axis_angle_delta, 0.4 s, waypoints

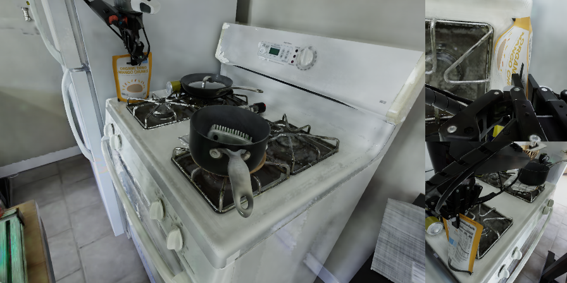R 516 444 162, 1 23 -97, 0 97 23, 8. Camera 227 -365 348, 54 65 -53, 79 -62 4

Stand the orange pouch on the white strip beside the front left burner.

position: -0.1 0.0 -0.2; rotation: -0.91 0.37 0.18 0.6; gripper: 4.7
